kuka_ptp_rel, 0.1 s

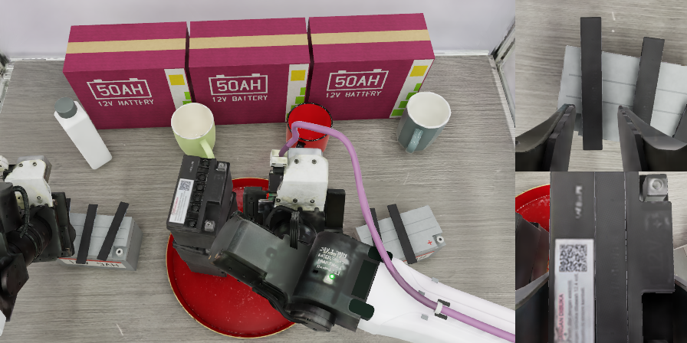R joints 65 88 82 -56 50 54, 241 -43 230, 82 -5 -57, -4 -100 3, 71. L joints 8 57 38 -28 2 3, 264 338 120, 67 5 -74, 8 -100 0, 33. Camera 1 0 858, 45 1 -89, 0 -100 -1

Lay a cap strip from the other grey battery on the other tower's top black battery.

R: PTP_REL {A1 0.07, A2 -0.12, A3 0.76, A4 0.08, A5 0.88, A6 0.17}
R: GRIP(54.5)
L: PTP_REL {A1 0.12, A2 -0.04, A3 -0.12, A4 0.03, A5 0.17, A6 0.19}
L: GRIP(33.7)
